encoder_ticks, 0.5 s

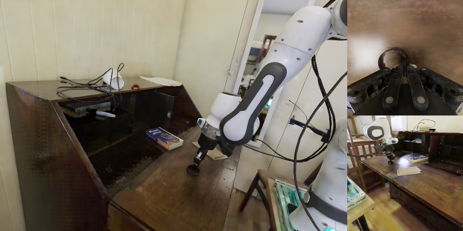R joints -6 8 -1 -157 7 176 -8, 430 -59 1, 17 -1 -99, -8 -100 0, 4. Camera 341 583 428, 32 -89 -32, -91 -39 17
1978,2138,2042,258,2128,4055,1952,4

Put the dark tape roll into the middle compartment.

1979,2061,2011,312,2075,3966,1996,0
